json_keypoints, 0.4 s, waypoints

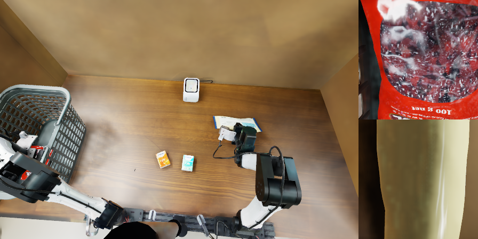R 452 -267 60, 87 -3 -49, 49 -1 87, 23. L 178 677 94, -2 20 -98, 10 -97 -20, 106. Camera 16 -3 900, 47 4 -88, 8 -100 0
{"right": {"points": [346.9, -262.8, 118.4, 441.3, -266.6, 41.5, 462.0, -267.3, 78.8]}, "left": {"points": [180.5, 652.8, 211.1, 183.8, 615.8, 80.8, 171.4, 738.4, 106.5]}}

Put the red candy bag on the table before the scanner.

{"right": {"points": [346.8, -262.8, 118.4, 446.7, -266.8, 51.3, 456.5, -267.1, 68.8]}, "left": {"points": [187.8, 651.8, 165.9, 189.7, 611.9, 36.2, 178.8, 736.2, 60.0]}}
